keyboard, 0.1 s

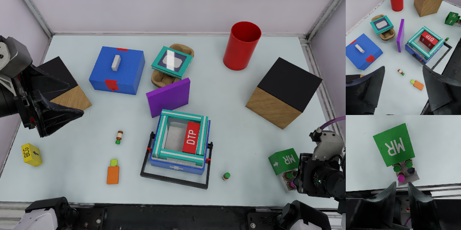R 347 619 107, 6 89 45, 100 -2 -9, 25. L -217 372 231, 77 37 52, 56 0 -83, 76. Camera 707, -1 89 45, 100 1 0

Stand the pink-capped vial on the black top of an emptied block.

R> r1 x1
